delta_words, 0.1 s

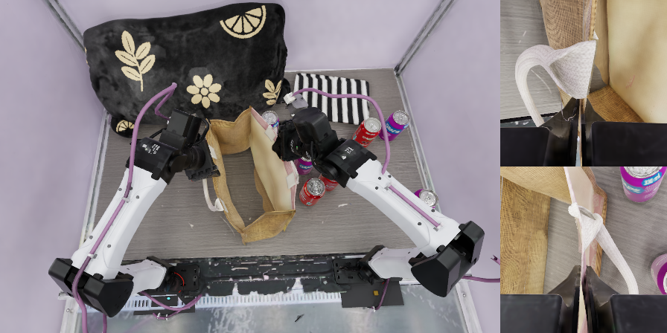R 63 692 333, -49 64 59, 87 31 38, 3. L -104 697 260, 30 89 34, 90 -38 21, 3. Camera 910, -1 93 37, 100 2 0

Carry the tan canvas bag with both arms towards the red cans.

R left 5 up 4 near 2 tipaway 1 ccw 2 tipleft 1 close 3 L right 1 down 6 near 22 tipnear 7 ccw 3 tipright 1 close 3
